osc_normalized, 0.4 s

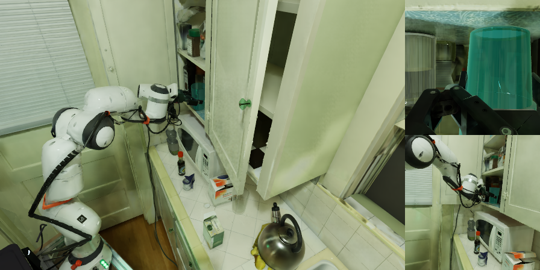R 804 49 433, 84 -42 -33, 45 89 2, 74. Camera -77 -654 1006, 64 49 -59, 61 -79 1

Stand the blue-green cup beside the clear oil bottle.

[0.003, 0.000, 0.003, 0.000, 0.000, 0.000, 0.23]
